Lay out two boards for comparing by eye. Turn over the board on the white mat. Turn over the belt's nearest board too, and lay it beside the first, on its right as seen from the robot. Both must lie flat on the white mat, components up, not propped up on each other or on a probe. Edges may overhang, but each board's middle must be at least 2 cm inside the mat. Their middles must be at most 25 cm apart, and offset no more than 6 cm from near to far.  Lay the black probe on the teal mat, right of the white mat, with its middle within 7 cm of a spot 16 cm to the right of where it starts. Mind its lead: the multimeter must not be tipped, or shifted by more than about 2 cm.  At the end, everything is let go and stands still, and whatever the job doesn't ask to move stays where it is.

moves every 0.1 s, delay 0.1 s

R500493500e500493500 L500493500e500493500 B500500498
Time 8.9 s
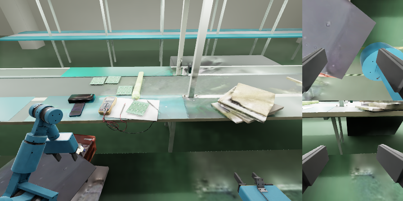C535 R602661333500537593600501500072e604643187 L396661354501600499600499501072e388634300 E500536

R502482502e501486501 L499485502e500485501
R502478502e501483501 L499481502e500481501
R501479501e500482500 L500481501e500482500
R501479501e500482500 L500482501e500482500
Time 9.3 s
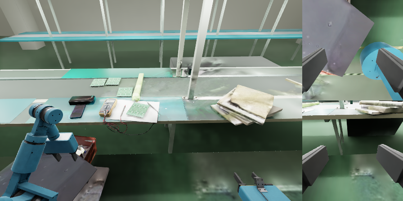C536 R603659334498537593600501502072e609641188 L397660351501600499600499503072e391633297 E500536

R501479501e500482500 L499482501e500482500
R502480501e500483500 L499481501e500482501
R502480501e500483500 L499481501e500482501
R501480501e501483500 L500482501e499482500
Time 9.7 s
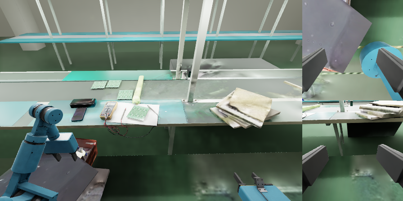C535 R602660332500537593600501500072e605642186 L396661353501600499600499501072e389634299 E500536

R501479501e501482500 L500482501e499482500
R501479501e500482500 L499482501e500482500
R501480501e500482500 L499481501e500482501
R501480501e501483500 L499481501e500482501
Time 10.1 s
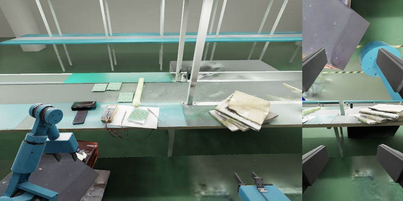C535 R603661331499537593600501500072e606644185 L397661351501600499600499501072e390635297 E500536

R502486501e501490500 L499489501e500489501
R502493501e500496500 L500496501e500496500
R501497501e500499500 Le500499500
R501497501e500499500 Le500499501
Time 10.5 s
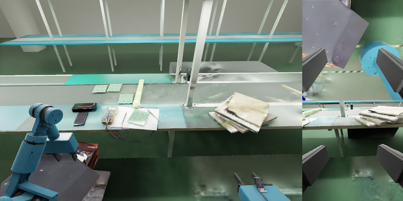C536 R603664336498537593600501502072e609646190 L397664353501600499600499503072e391638299 E500536

R501497501e500499500 Le500499500
R501497501
R501498501
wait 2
R492500500497499499500 L502499503500500498500
R484501501494497498500 L504498505500499496500
R471501502490494496494e532508529 L507498507501498493500
R462501502487492495494e536513546 L510497510502498490500
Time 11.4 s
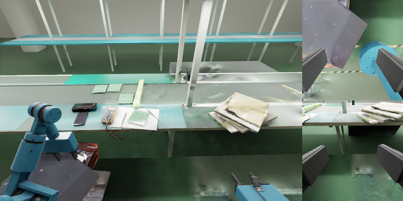C536 R598665335497544590600499504071e610648195 L398664354505600499600495504072e391637299 E500536

R451500504484490493492 L513496513502498487500
R442500505481489493494 L515495516501498485500
R438497506480488493492e488505593 L517494517501497483500
R438496507480488493494e479508605 L518493518502496482500
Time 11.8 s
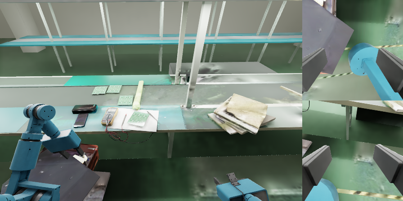C536 R577668333491568573598492520061e612652218 L404663360525597502597475506072e391634299 E500536

R441497509481488492492 L519494519502496482500
R438497508480488493493 L518494519502497482500
R437498507480489493491e451482585 L518494519502497481500
R438498506480489493493e455474578 L518494519502496481500
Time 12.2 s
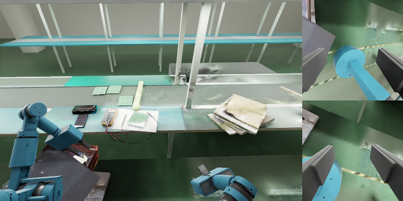C536 R552671334490588545591491539051e596653257 L412663368551586507586449509072e393633300 E500536

R442499506480489492492 L517494519502496483500
R439499505480489493494 L516495518502497484500
R447499504482490494493e460462549 L514496514501498486500
R455498504485492495495e472462544 L511496511501498489500
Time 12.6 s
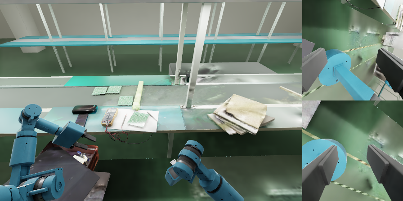C536 R527672335495599515583496556042e576641282 L419661375570570512570429511072e394631302 E500536

R471498505490494496500 L507497508501499492500
R478498502493496497500 L505498506501499494500
R489499501496498498500 L503498503
R496498501e503493509
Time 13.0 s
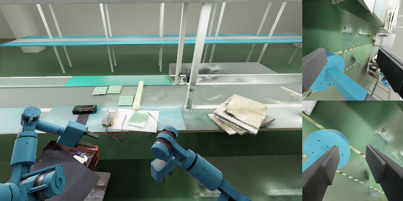C536 R516672336501600500578500563039e567631294 L422660379577562514561422512072e395630303 E500536

Re507497507
R502500502
hold
hold
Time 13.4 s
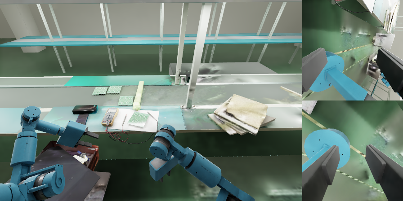C536 R515672336501600499578500563039e567629296 L422660379577562514561421512072e395631303 E500536

B505501500
B509503499
B514504498
B517506497
B518506497
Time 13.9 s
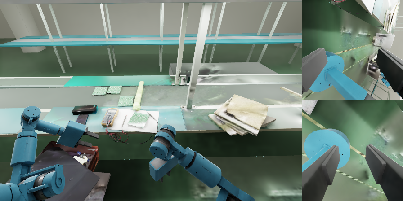C535 R515673336501600499578500563039e567630295 L422661378577562514561421511072e395632302 E500536

B519506497
B519506497
B519506497
B519506497
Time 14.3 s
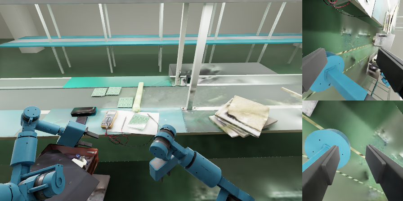C535 R516673336501600499578500563039e568630295 L423660378577562514561421511072e396631302 E500536

B518506496
B518506496
B518506497
B518506497
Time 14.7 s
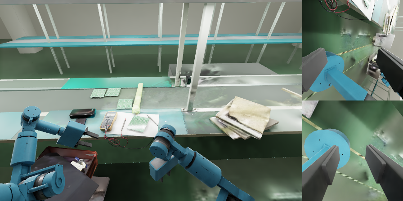C535 R515672336501600499578500562039e567629295 L423660379577562514561421511072e395631303 E500536

B518506497
B518507496
B518507496
B519507497
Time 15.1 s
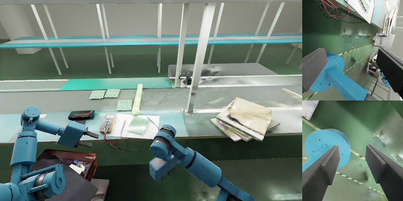C536 R515675334501600499578500562039e567632293 L423663378577562513561421511072e394634302 E500536

B519506497
B519506497
B518506497
B518506496
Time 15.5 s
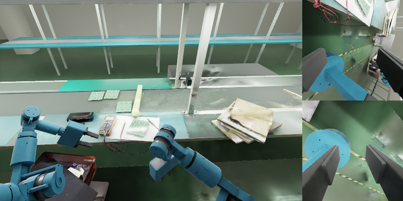C536 R515677338501600499578500562039e567634297 L423664381577562514561421511072e395635305 E500536

B518506496
B518506497
B518506497
B518506497
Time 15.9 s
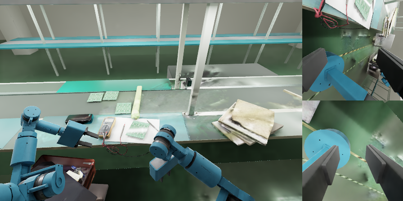C535 R514668338501600499578500563039e566625297 L421656381577562514561421511072e393627305 E500536

B518506496
B519506496
B519506497
B519506497
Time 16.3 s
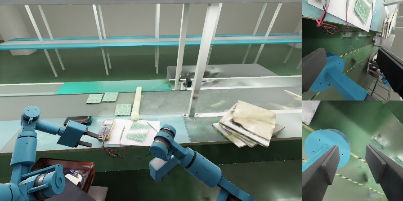C535 R512671337501600499579500562039e564628296 L420659381577562513561421511072e392630305 E500536

B519506497
B518507496
B518507496
B518507497
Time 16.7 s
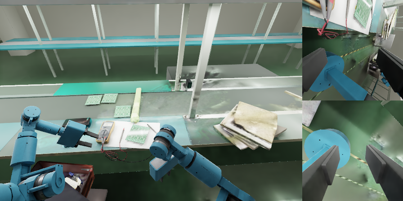C535 R515673338501600499578500562039e567630297 L423661381577562514561421511072e394631305 E500536

B518506497
B518506497
B518506497
B518506496
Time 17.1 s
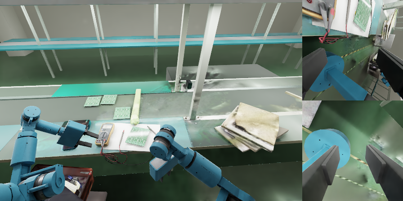C535 R516670337501600499579500562039e568627296 L424658381577562513561421511072e395628305 E500536

B518506496
B519506497
B519506497
B519506497
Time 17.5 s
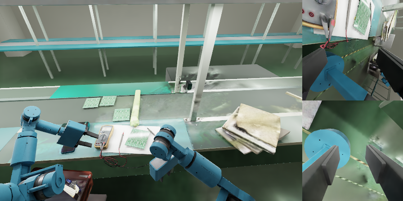C536 R514673335501600499578500562039e566630294 L422660379577562513561421511072e394631303 E500536

B518506497
B518506496
B518506496
B518506496
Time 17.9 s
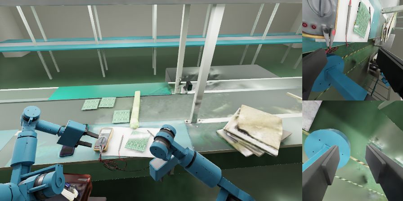C535 R515674336501600499578500563039e568630296 L423661379577562514561421511072e395632303 E500536

B518507497
B518507497
B518507497
B519506497
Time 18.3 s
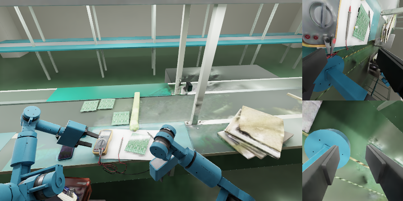C536 R518673335501600499578500563039e571630295 L425660377577562515561421512072e398631301 E500536

B519506497
B519506497
B518506496
B518506496
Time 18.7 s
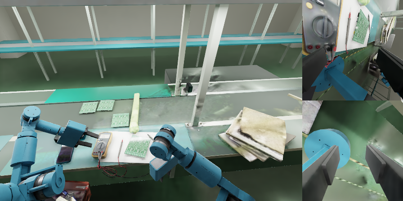C537 R513676335501600499578500563039e566633294 L421663378577562514561421511072e393634302 E500536

B518506496
B518506497
B518506497
B518506497
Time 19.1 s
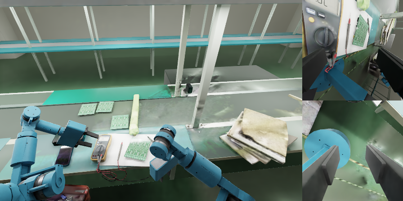C535 R514672336501600499578500562039e566629295 L422659380577562513561421511072e393630304 E500536

B518506497
B519507496
B519507496
B519507497
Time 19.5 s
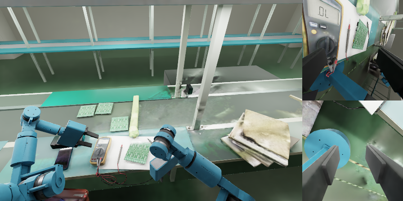C535 R511673337501600499578500562039e563630296 L419660380577562514561421511072e391631304 E500536

B518506497
B518506497
B518506497
B518506496
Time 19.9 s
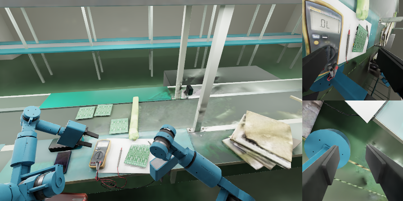C536 R517675331501600499578500563039e569632291 L424662374577562514561421511072e396633298 E500536

B518506496
B518506497
B518506497
B518506497
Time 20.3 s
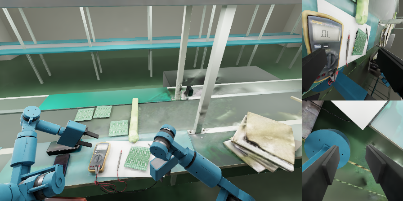C536 R512670336501600499579500562039e564627295 L420658380577562513561421511072e391629304 E500536

B519507497
B519507496
B519507496
B518506497
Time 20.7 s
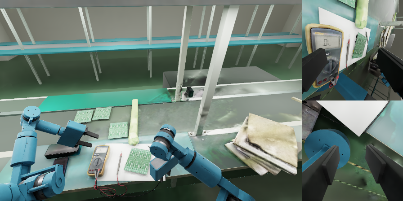C536 R512675336501600499578500562039e564632296 L419662379577562514561421511072e391633303 E500536

B518506497
B518506497
B518506496
B518506496
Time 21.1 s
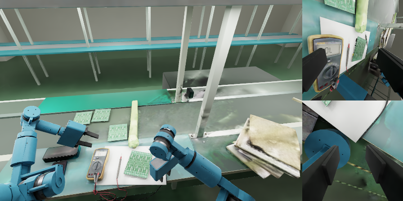C536 R516671335501600499577500563039e568628294 L423659377577562515561421512072e396630301 E500536

B518506496
B518506497
B518506497
B519507497
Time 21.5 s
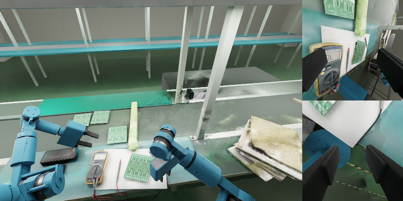C536 R515673337501600499578500562039e567630296 L422661379577562514561421511072e394631304 E500536

B519507497
B519507497
B518506496
B518506496
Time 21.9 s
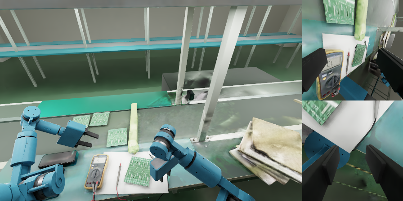C535 R514670338501600499578500563039e567627298 L422658381577562514561421511072e394629305 E500536

B518506497
B518506497
B518506497
B518506496
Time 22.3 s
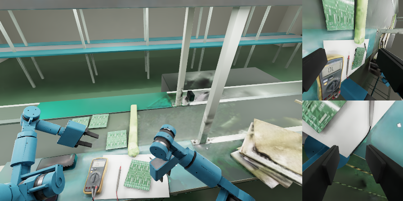C536 R514671334501600499578500563039e566628293 L421659377577562514561421511072e393630301 E500536

B518506496
B518506497
B518507497
B518507497
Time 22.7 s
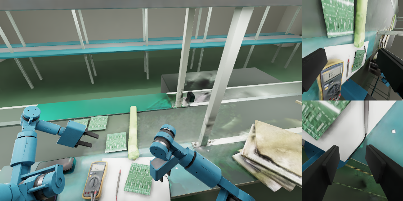C536 R515674337501600499578500563039e568631297 L423662380577562514561421511072e395633304 E500536

B519507496
B519506496
B519506497
B518506497
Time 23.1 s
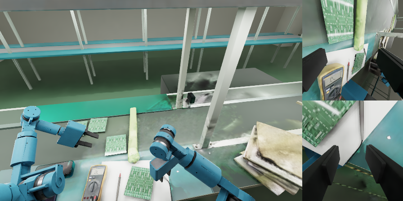C536 R515673337501600499578500563039e567630297 L422660379577562514561421512072e394631303 E500536

B518506497
B518506497
B518506496
B518506496
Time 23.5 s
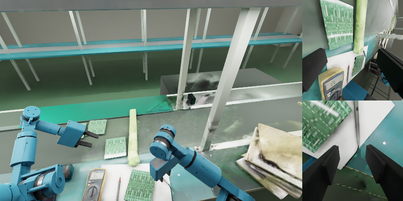C536 R514674336501600499578500563039e566631295 L421662378577562514561421511072e393633302 E500536

B518506497
B518507497
B518507497
B518507496
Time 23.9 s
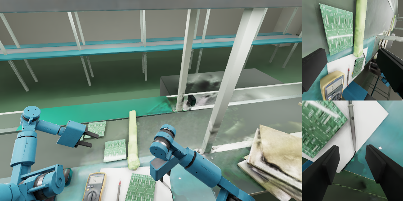C536 R514670334501600499578500563039e567627294 L422657377577562515561421512072e394628300 E500536

B518506496
B514505498
B509503498
hold
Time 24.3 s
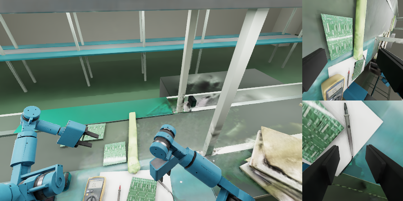C535 R513673335501600499578500563039e565630294 L420661377577562514561421511072e393632301 E500536

hold
hold
hold
hold
R499508498500497500487
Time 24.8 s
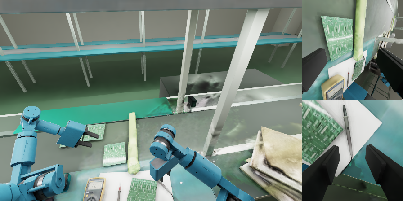C535 R513673334501600499578500563039e566630294 L420661377577562514561421511072e393632301 E500536

R498516497500494501487
R499526497500493501494e517503503
R499535497500492500500e520503505
R503531499500496499500
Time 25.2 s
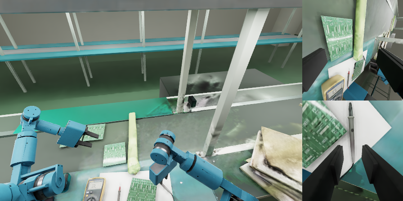C535 R511681334499600500572501569027e569632294 L420661377577562514561421511072e393632301 E500536

R502524500
R501518500e510497506
R501514499e512494511
R503506502
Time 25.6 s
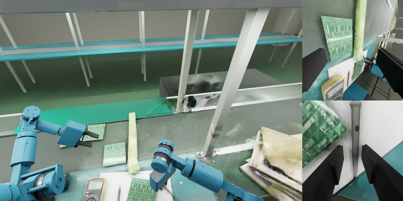C535 R512692333499600499571501571027e574633294 L420661377577562514561421511072e393632301 E500536

R502502500
hold
hold
hold
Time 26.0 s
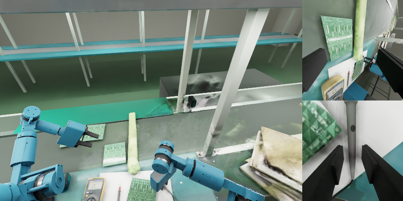C535 R512693333499600499571501571027e575632296 L420661377577562514561421511072e393632301 E500536

hold
R500499500500500500489
R499499500500500500489
R500499500500500499489e507491512
R500499499500500500493e510488515
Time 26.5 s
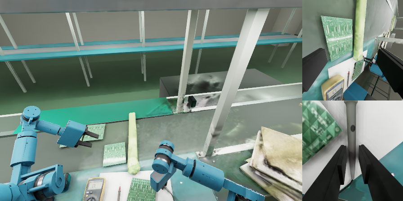C535 R512693333500600499571501571015e575632296 L420661377577562514561421511072e393632301 E500536

R502499502501499500486
R500500500500500500488
R500496500499500500492e508486516
R502492501499500500492e511482520
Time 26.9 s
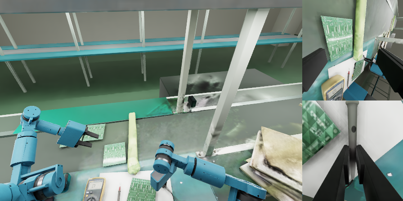C535 R512692333499600499571501571009e578629299 L420661377577562514561421511072e393632301 E500536

R504493504501500499492
R501498500
hold
hold
